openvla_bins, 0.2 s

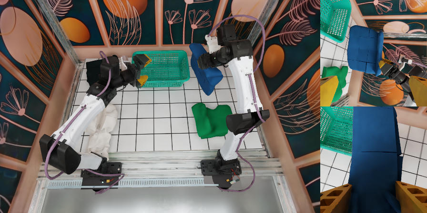R 221 -208 825, -18 -7 98, 95 -28 16, 51. L -58 -165 775, 75 -41 51, 19 -61 -77, 91. Camera 946, -1 -49 -87

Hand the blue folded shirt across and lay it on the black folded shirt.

96 139 119 126 118 112 97 127 128 128 128 129 128 251
